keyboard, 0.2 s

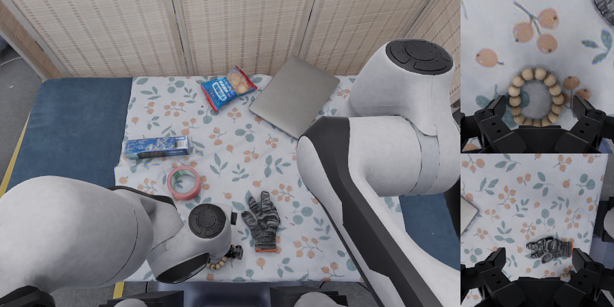R 202 568 212, -1 100 -3, 7 -3 -100, 85. L -50 852 61, 0 99 -10, 98 -2 -19, 85. Camera 868, -1 92 40, 100 1 0

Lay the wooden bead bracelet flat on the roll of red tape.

-
